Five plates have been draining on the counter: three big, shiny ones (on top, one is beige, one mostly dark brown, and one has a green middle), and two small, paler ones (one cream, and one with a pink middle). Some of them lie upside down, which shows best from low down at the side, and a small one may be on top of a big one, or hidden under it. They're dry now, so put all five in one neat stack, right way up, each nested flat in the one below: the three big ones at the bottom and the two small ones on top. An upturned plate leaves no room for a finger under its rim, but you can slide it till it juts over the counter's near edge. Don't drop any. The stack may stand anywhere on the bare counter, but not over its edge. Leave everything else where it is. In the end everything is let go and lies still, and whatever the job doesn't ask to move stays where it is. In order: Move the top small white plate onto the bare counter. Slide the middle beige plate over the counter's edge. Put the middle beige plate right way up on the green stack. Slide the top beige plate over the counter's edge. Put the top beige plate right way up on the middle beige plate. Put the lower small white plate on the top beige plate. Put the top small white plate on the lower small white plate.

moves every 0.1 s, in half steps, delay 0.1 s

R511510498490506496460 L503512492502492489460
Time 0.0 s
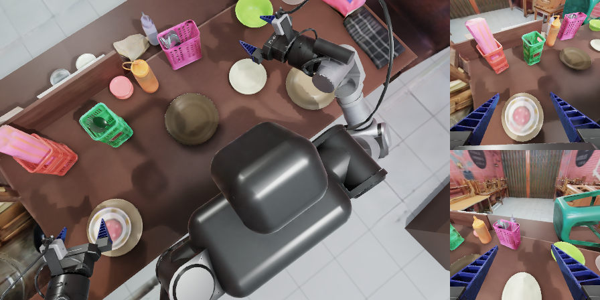C581 R518697377424526559562501579103e607709293 L400702231481559578597501522104e466659140

R525520495482512491460 L502526485505486482460
R552538488465526480467 L505554465510470462460
R575556484450538475486 L508574453514456445460
R589562483452542474495 L511584445515450439462
R598570484456544476500 L512586444518448438479
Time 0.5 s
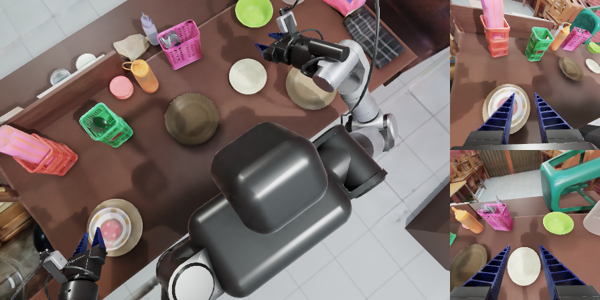C581 R532709374444556562579514559057e610704298 L402714224481559579584468544033e471661139

R601574486462542481500 L513586442520446439493
R602578489469540482500 L514586440522444440500
R604582490476536485500e539476468 L514584440524444444500
R602580489483532486500e544474457 L515584443526444445500
R608584491485528486500 L516580446526444448500
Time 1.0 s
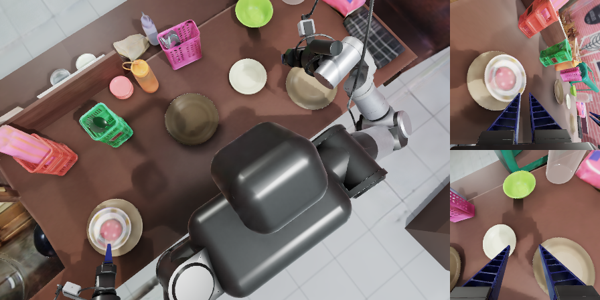C581 R558728371477579556597512522056e615699296 L405736209472555579525425561019e479667140

R604582493491524487500 L514578448527446451500
R599576494498520489500 L510556462521462464500
R593572495500516488500 L509538475512476477500
R567554495501512491500 L502516489506488490500
R542536494502506494500 L499506497
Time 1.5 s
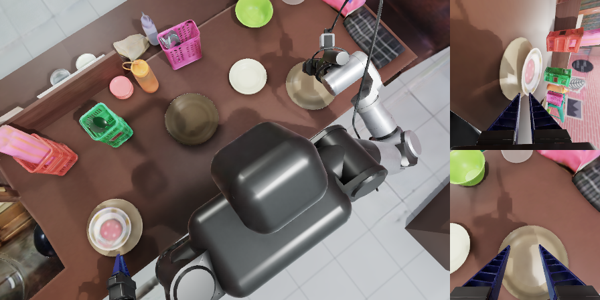C581 R583747370497582557600502503056e620700282 L408750199462552577478414547019e485674141

R517516496
R505508496
hold
hold
R498508515497498501500 L492510512
R493514529496496500500 L487520525
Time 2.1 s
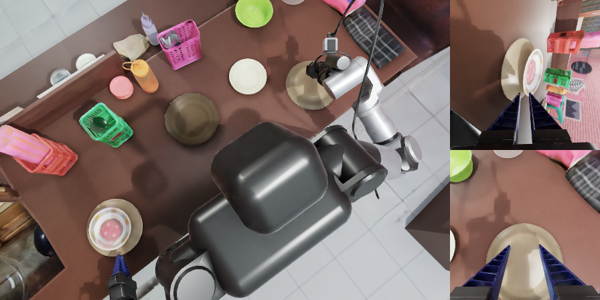C581 R587750370499582557600500502056e620700280 L408750200462551577477414546019e485675142

R486528562496492500500 L482522536
R481544585493488500500 L480518539
R487554565493492500500 L482512539
R494558536 L486510536
R497546508 L493506522
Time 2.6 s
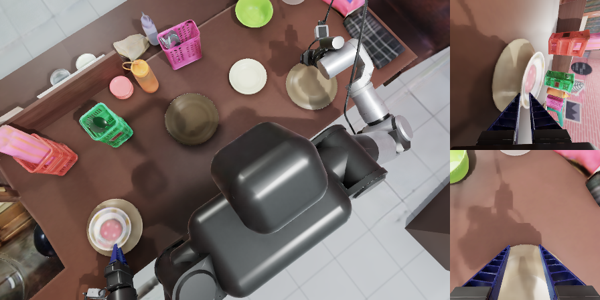C581 R584759385495585553600500509056e616701293 L403755208462551577477414546019e480679142

R499530494 L499500509
R501518487500498500500 L500500500500500500481
R503514481 L500500500500500500481
R503506476 L500500500500502500494
R505504470497498501500 L500502500497502501494
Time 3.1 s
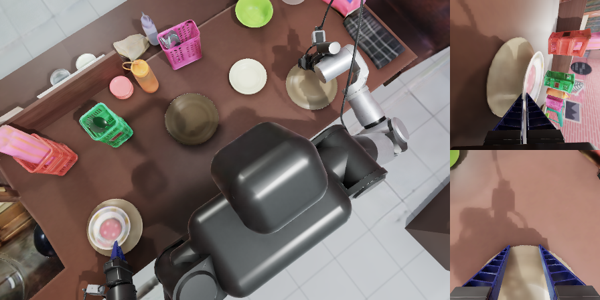C581 R583765384495585553600500510056e615703291 L403755210462551577477414546007e479680142

R506504468 L501486498503500502494
R507504467 L502472497508500505494
R505504465500498500500 L503450502516500508495
R507504467 L507434507520500510500
R507504467 L520452539513504509500
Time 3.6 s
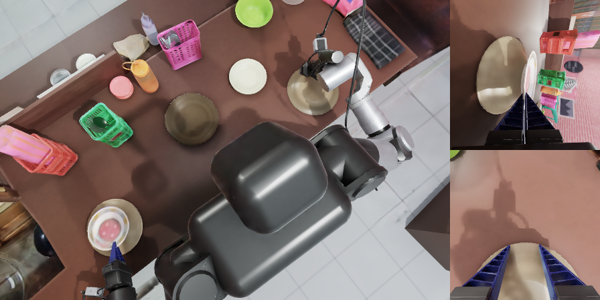C581 R584765377494585553599500512056e617702284 L403748210460543581481410538004e482681143

R506504468497498501500 L532476568508506505500
R506504468 L547496597506510502497
R507504467 L553506610503512499497
R505504465498498499500 L558510618503518499497
R505504465 L561514617500522500497
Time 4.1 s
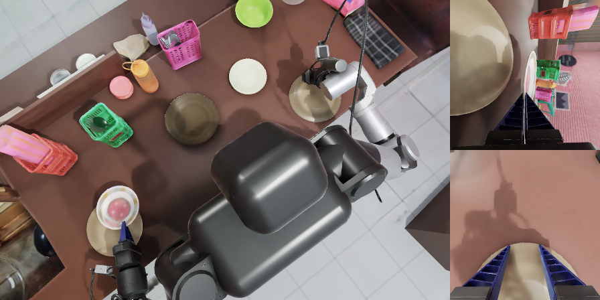C581 R586765370493585553599500513056e619701278 L413745231465538586486407535004e484683144

R507504467 L561522613498528499497
R507504467498498499500 L564524612498532499497
R507504467 L558524603498532499497
R507504467 L556524595498532499497
R507504467497498501500 L537518564497522501497
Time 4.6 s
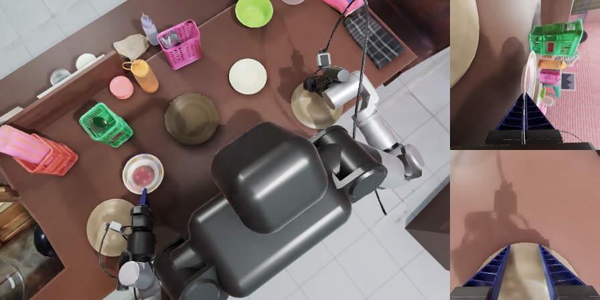C581 R587765362492585553599500515056e621700271 L429752259488540591495408540004e467688147

R507504467 L523512538500514500497
R507504467 L510506518500508500497
R505504465498498499500 L503502507
R505504465
R507504467
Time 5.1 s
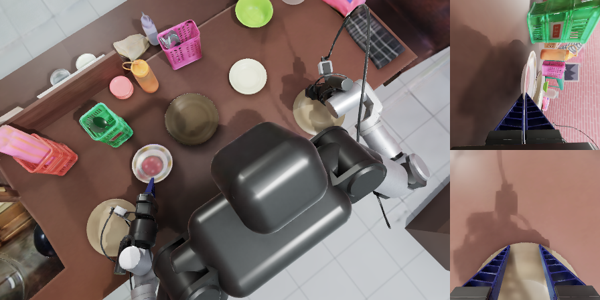C581 R588765355491585552599500517056e622697263 L433754266497541591499409541004e457691150

R506504468497498501500
R508504469
R505494482504500500500
R502484494509500501500
R499462502517500504500
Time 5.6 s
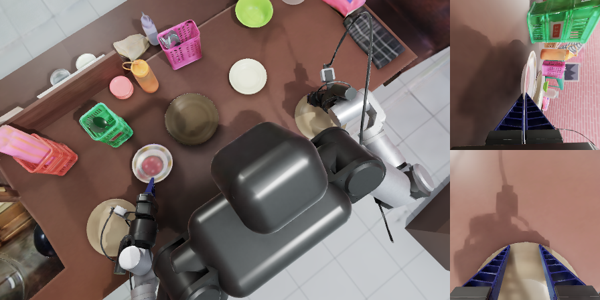C581 R589765350490584554598500518056e622695256 L433754266497541591499409541004e457691150

R501444510526500504500
R501454506521500504500e483494449
R501468503515500502500e485498464
R501484503509500501500
R502494501
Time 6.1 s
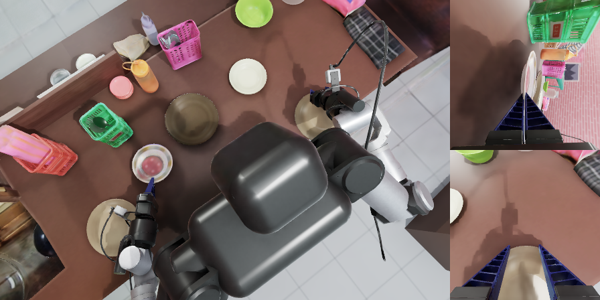C581 R589755351488574566598500518056e619693245 L433754266497541591499409541004e457691150

hold
hold
R502496485504494498494 L500508500
R505494470506488494494 L500518500497500501497
R512494429512486496500 L501524498
R516488401520482498500 L501522498
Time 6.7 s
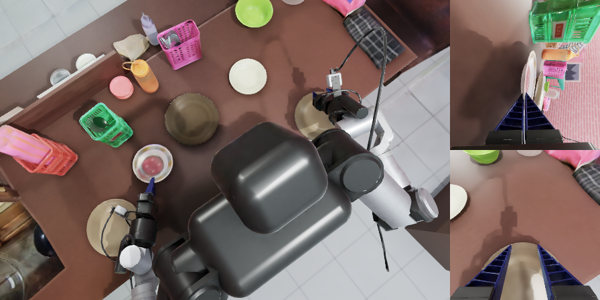C581 R590753347485570570597496525051e618687239 L433756266496542591499409542004e456692151

R525496376518502516500 L501514498498500499515
R526500370515520533500 L501506498498500499515
R525506379508536550500 L500506500491500499510
R520510387504546564500e530418531 L503508499484500499500
R515514405501548569500 L505504496483502501500
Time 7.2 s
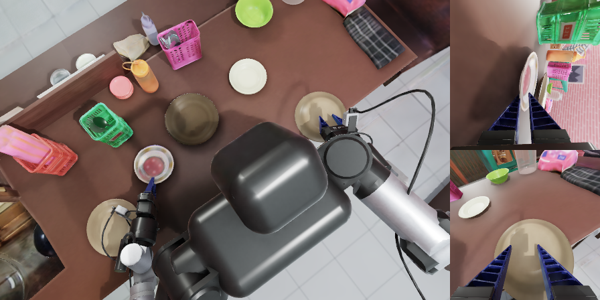C581 R593750320478551583597521513051e617658225 L432759266496546588498411546017e453690151

R511514424497544567500 L507504493484502499500
R504512441499540568500 L508492469491502499500
R502512449499540568500 L507480448
R501514453499538568500 L499474431497504505500
R501512458501538569500 L492468426495510511500e561456460
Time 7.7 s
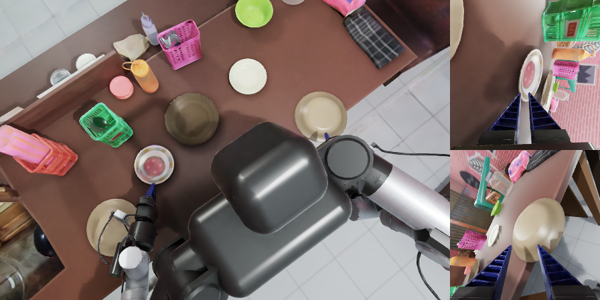C581 R595752304485537592561576479051e621658230 L433757258498554584499416554017e446678149

R501514461505536567500 L481474445490528527538
R501512461505534567500 L469482466488542542538
R500510469503522547500 L461484480488554552524
R498508480502512527500 L459486479487560554505
R501504491501506513500 L447484478488560556500
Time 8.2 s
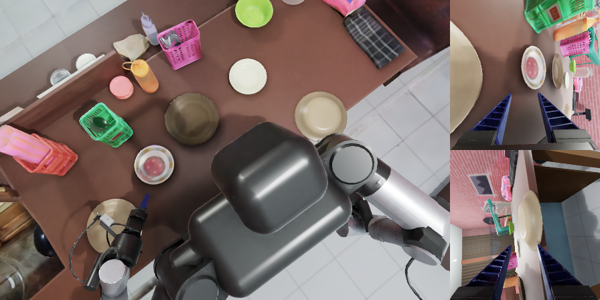C581 R595753295493528596506596473051e619669229 L428751248508562578546428552055e447668146

R499504497 L440486476488556559500
Re490498486 L415490462484542566500
Re488498485 L395496449480530568500
R506500499 L395502445476508556500
L398506444474488545500
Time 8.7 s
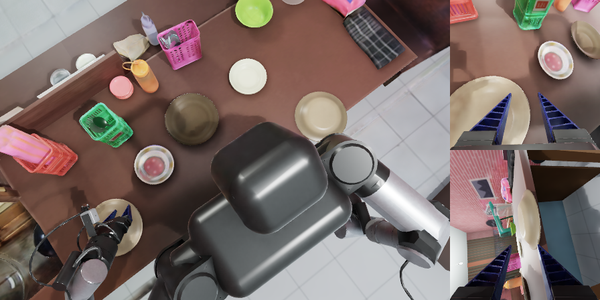C581 R595754295494527596502596473051e617670227 L406749238496576565592478533055e441660149

L436508459480488528500
L464506475489492514500
L483504486494496506500
L498502496
hold
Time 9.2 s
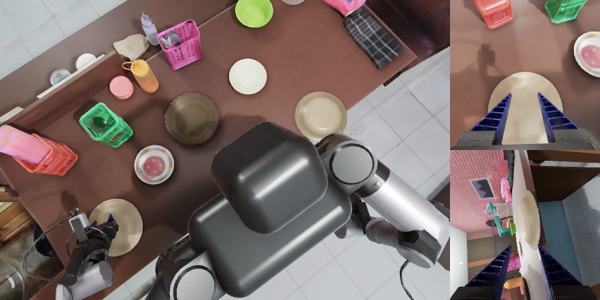C581 R595754294494527596502596473051e617671227 L393750231476581554591500541055e438652151

hold
R501516503506500502500 L494508510498498499500
R500532504513500501500 L488514523
R497542519518500502500 L471526553496496500500
R497546531521500501500 L458540573494494498500
R496526547516500501500e473562509 L466546561
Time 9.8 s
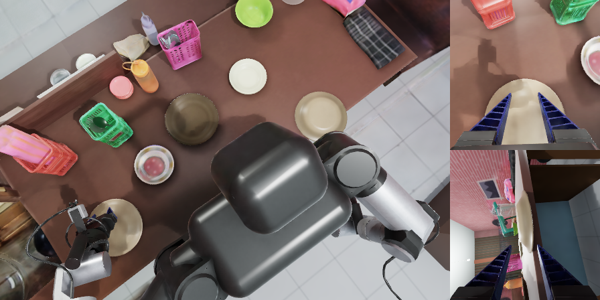C581 R595760297494517598500598483051e614681228 L389754239475582551590499544055e431656156

R496510554508500498500e487530506 L480556532
R503498552506500499500 L494546510
R497496546506500502500 L498532499
R498496525504500500460 L503522488498498499500
R497496508502500501460 L505516484
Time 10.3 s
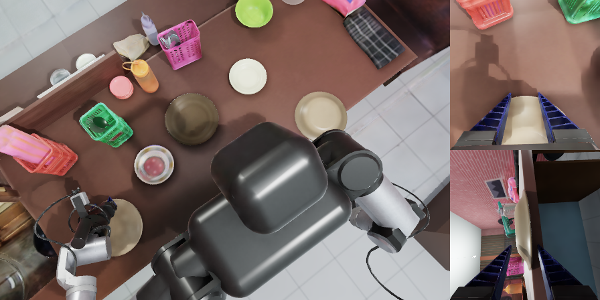C581 R595763308494511599500599489044e611690231 L385764245475583550590500544055e425666162

R499498502500500500464 L508508479
R499498502500500500481 L513506473498496499500
R500500500500500500481e491500492 L516506468e524504477
R500502500500500500482e491500492 L516506468498496499500
R501488503503500499490 L516506468
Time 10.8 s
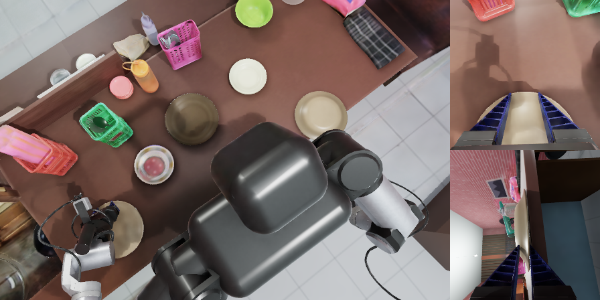C581 R594762309494509599500600491019e611690230 L387765241474583550589500546055e428666159

R501472506504500500490 L516506468498496499500
R499434509512500500490 L516506468
R499408513516500501485 L516506468498496499500
R478406519517490485489 L516506468
R457412522513482468494 L516506468497494498500
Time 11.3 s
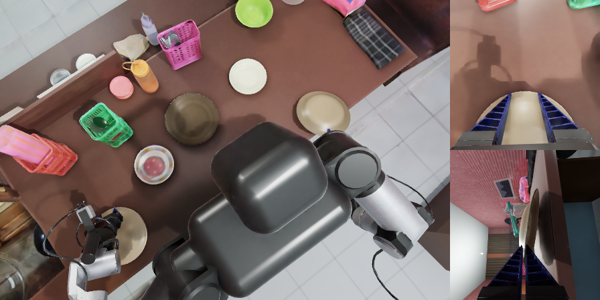C581 R594749311493502600503600498006e613683228 L390765234472582550588500548055e433666154

R432432528511472450500e510448485 L516506468497494498500
R416448532510464435500e509452489 L516506468
R412454534515462431500 L514506466
R410456533520460432496 L514506466498496499500
R411458531523458434496 L517506466e528500482
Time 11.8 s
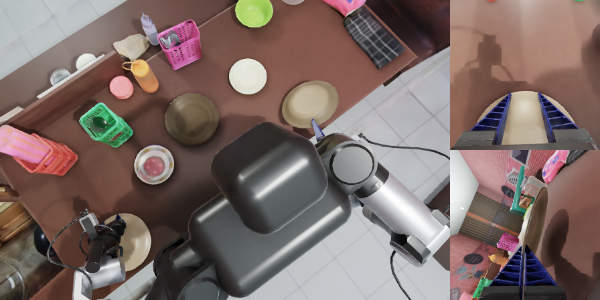C581 R574737317465506593553583515005e617671227 L393765228471582549586500551055e438664151

R413458532526458436496 L517506466498496499500
R412462529533458438496 L516506468498494499500
R410464526537456438496 L517506466
R409472523540456440496 L517506466
R411476521541456443496 L515506465497496498500
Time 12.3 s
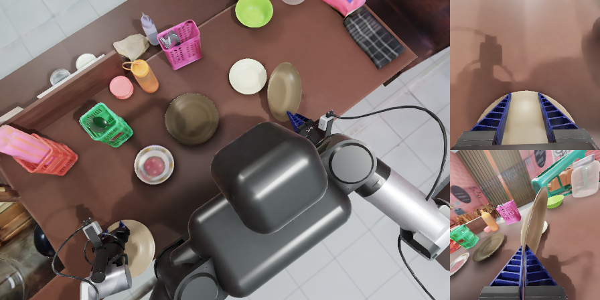C581 R551732323436515576576532557005e621668232 L397765222470582548585500553055e444663147

R412486515544458445496 L515506465497494498500
R410488511548456447496 L517506466
R409498506548456450496 L516506468498496499500
R405502504550456451496 L517506466
R406510499551456454496 L516506468497496498500
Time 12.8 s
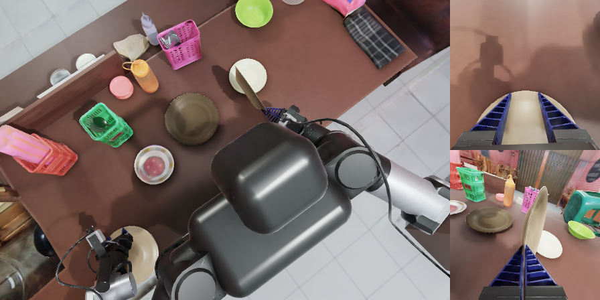C581 R529733324421528554545468583005e627677248 L400765216468582547583500556055e449661144

R406510495552452455496 L515508469497496498500
R406518492553452458496 L508496479500498500500
R404518491555452462496e471558638 L504486486503498502500
R407522490554450463496 L499464497511498509500
R407522490552448467496 L498446503517500514500
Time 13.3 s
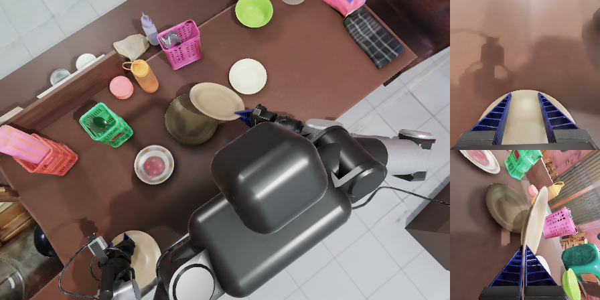C581 R505741321417544534486424564005e625691281 L401762212466580549582500557055e453657143

R410522492553448470496 L497456501515500510500
R413522492550448473496 L499472497508500505500
R432512495537462483496 L499488497
R452500500524476492496
R473494502513490499496
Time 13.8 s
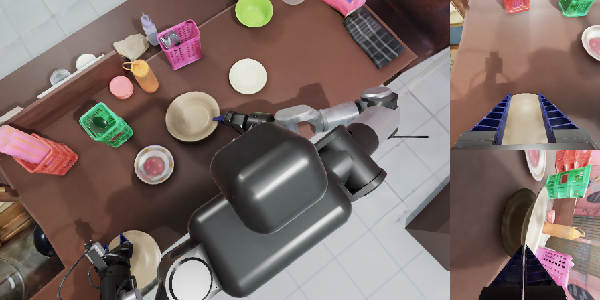C581 R487749318419556518447417516005e609696310 L401754213461573556582500557055e458652142

R485486505504498505496
R491488504
R492488505
R492488505
R492488505
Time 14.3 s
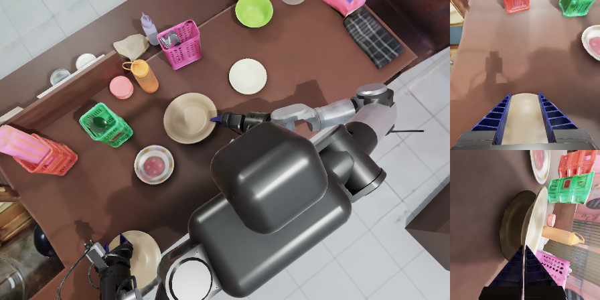C581 R486750318419556517445417512005e607696312 L401754213461573556582500557055e458652142

R492488505
R496492502
R497494501
R497496501
hold
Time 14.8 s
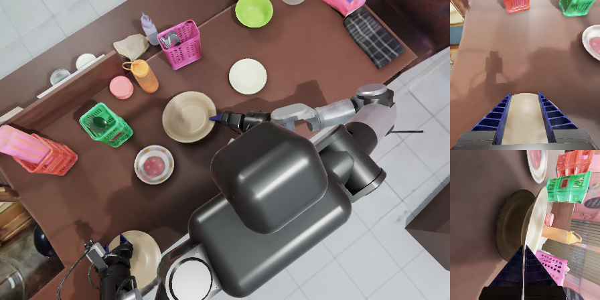C581 R485748319418555517447416512005e607696312 L401754213461573556582500557055e459652141

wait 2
R501510503506496502496 L508498491507492500494
R503520507511494502496 L516496482514482497494
R510534511513494501496 L536496459530466491500
R508536510513494501496 L549490449545452489500
R507534507507498500496 L561498430548446483500
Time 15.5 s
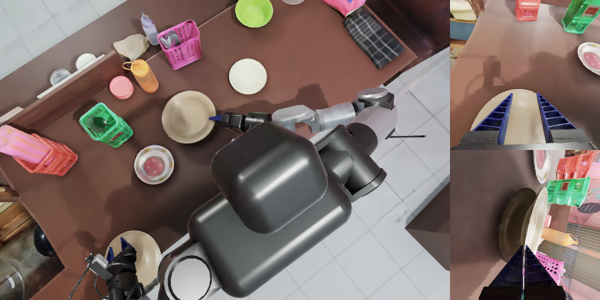C581 R485752320416551518449414502005e608698310 L405752208453564561570486570050e466652140

R504526505 L564496434554446482500
R503514502500500500516 L566502433555448481500
R503506502500500500516 L569504437554452478500
R503508502498500489512 L567506443557454477500
R506514502495500475500 L567508448560456477500
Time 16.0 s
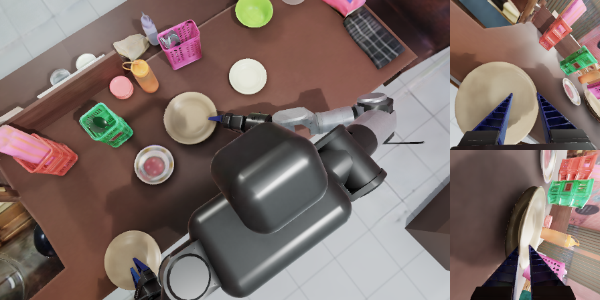C581 R485755321416551518448414501019e608699308 L421750191432542560527438574050e479655139

R504506498496498473500 L568512453561460475500
R503504495496498476500 L567514455559462474500
R517498492498500485500 L564516460559466474500
R531490492498500492500 L563516464558468476500
R558486487497500493500 L546514477540480483500
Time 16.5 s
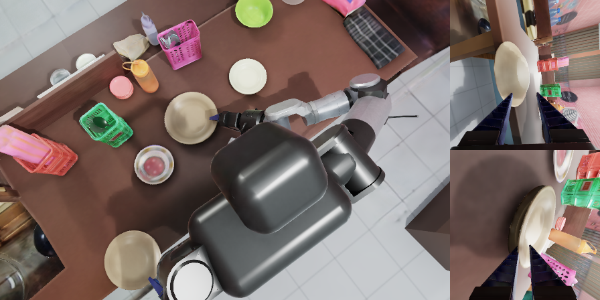C581 R487755320426565516434425503020e603693318 L437752179418527551487405529050e488667141

R575476486 L529512488525488487500
R577482509498510503500 L512506496513494494500e528510508
R574492533495520508500 L506504502e531504508
R583508563494534513500
R588518582495546516500
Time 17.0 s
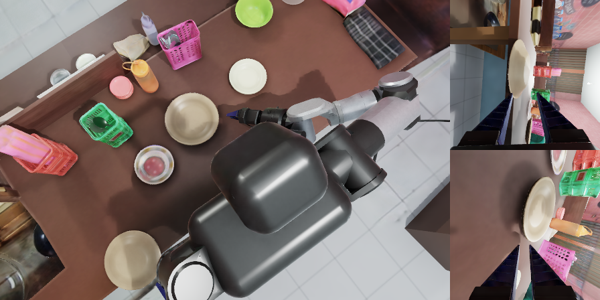C581 R504749324424562522439421512020e617681311 L442754176416524549479403512050e495672143

R605532581498556511500
R612532574502562508500
R612536559501562506500 Le522500507
R605534551502558504500 Le526498507
R577526532502540501500 L496498495
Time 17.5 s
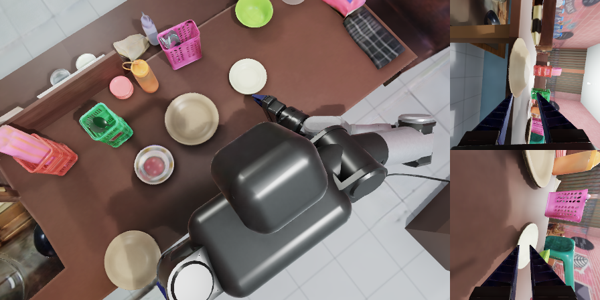C581 R528754343438552559462415536020e627687287 L442754176416525549478403512050e497672143

R549520520501524498500
R525512509501512498500
R512508500
R508508498
R507508497
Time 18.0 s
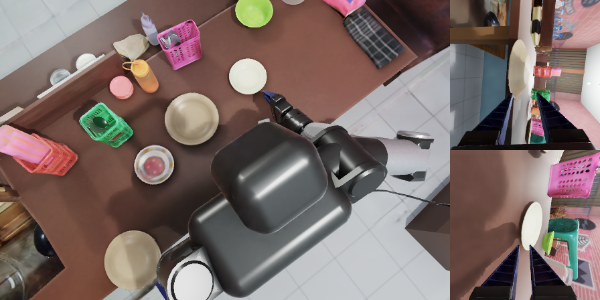C581 R536756347447551568469414540020e626691277 L442754176416524549479403512050e498672144

R506508499
R506508499
R504506498
R504504498
hold
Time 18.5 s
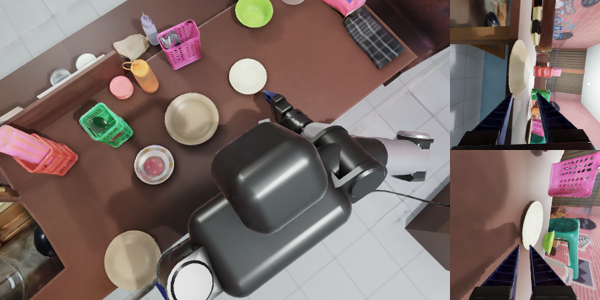C581 R537757347448551569469414540020e626691277 L442754176416525549479403512050e498672144

hold
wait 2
L499516502503500507500
L498532503506500513500
L485544512510502518500
L475548517511502519500
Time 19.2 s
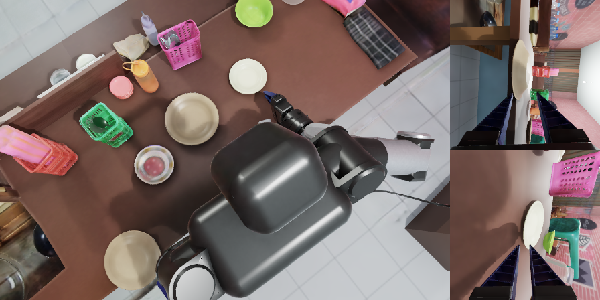C581 R537757347448551568469414541020e626691277 L442758177415517549485402509050e498680146

L461530525507500514500e496570533
L451510528503500507500e499528516
L454498520501498506500
L462496523503500507500
L479498515502500504460
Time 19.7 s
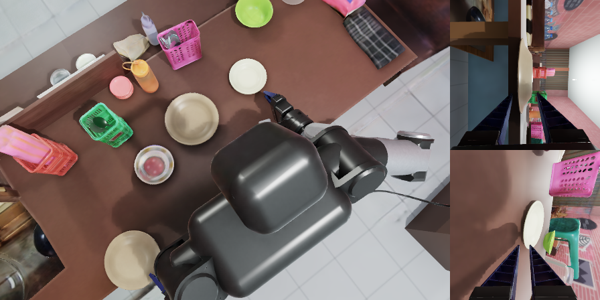C581 R537757347448551568469414541020e626691277 L432763182414507550494400504050e497693152

L491498504502500501460
L497498501500500500465
L498500499500500500481
L500502500498500499482e513502506
L501504498498500499482e513502506
